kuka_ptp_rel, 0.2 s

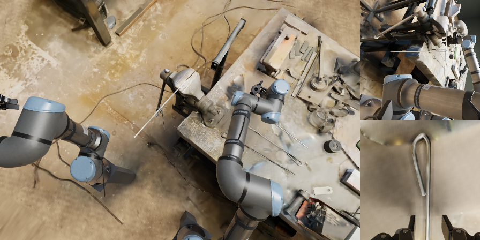R joints -76 -136 -62 -72 90 289, 786 -248 31, 0 0 -100, 100 -9 0, 37. L joints 20 -95 -76 -158 78 86, 91 613 390, 48 -72 -50, 23 -45 86, 88. Camera 195 -110 1311, 22 15 -96, 56 -83 0

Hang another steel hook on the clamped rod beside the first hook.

R: PTP_REL {A1 0.02, A2 -0.14, A3 -0.18, A4 0.31, A5 0.00, A6 0.02}
R: GRIP(37.0)
